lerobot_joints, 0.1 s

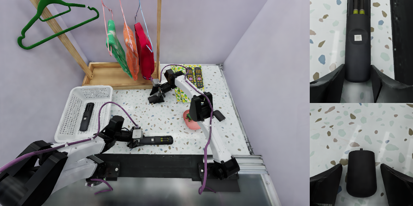R joints 23 165 148 -69 -69 -85, 435 44 21, -34 87 -34, 93 36 -1, 67. L joints -25 79 12 17 53 38, 149 95 22, 0 -89 -45, -99 -5 10, 46. Camera 29 26 703, 47 0 -88, 1 -100 0
{"right_j1.pos": 22.9, "right_j2.pos": 164.5, "right_j3.pos": 148.2, "right_j4.pos": -69.4, "right_j5.pos": -68.7, "right_j6.pos": -84.6, "right_grip.pos": 78, "left_j1.pos": -25.4, "left_j2.pos": 78.7, "left_j3.pos": 12.1, "left_j4.pos": 16.6, "left_j5.pos": 53.2, "left_j6.pos": 37.6, "left_grip.pos": 54}

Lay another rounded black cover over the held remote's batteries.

{"right_j1.pos": 22.9, "right_j2.pos": 164.8, "right_j3.pos": 147.9, "right_j4.pos": -69.3, "right_j5.pos": -68.8, "right_j6.pos": -84.7, "right_grip.pos": 79, "left_j1.pos": -25.4, "left_j2.pos": 78.7, "left_j3.pos": 12.1, "left_j4.pos": 16.6, "left_j5.pos": 53.2, "left_j6.pos": 37.6, "left_grip.pos": 0}
